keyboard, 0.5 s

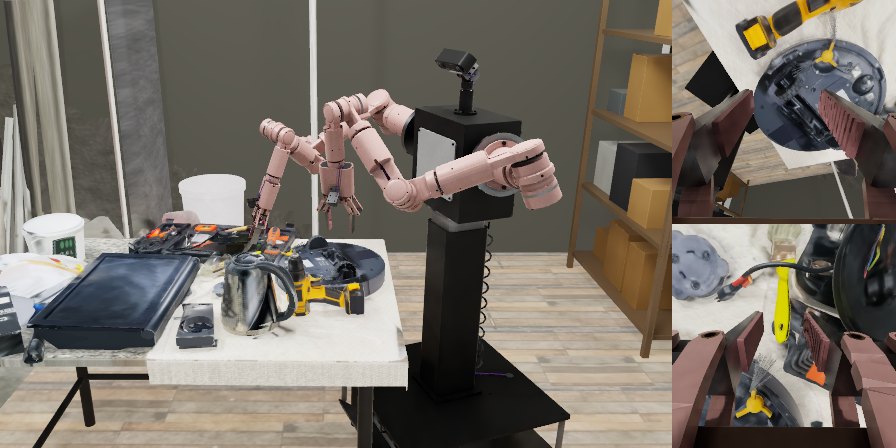R -257 727 1877, -33 94 -8, -24 0 97, 37. L 13 611 1648, 7 98 19, -94 0 34, 57. Camera 838, 0 34 94, 100 0 0

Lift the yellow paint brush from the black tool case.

R> a5 f40 s3 e3
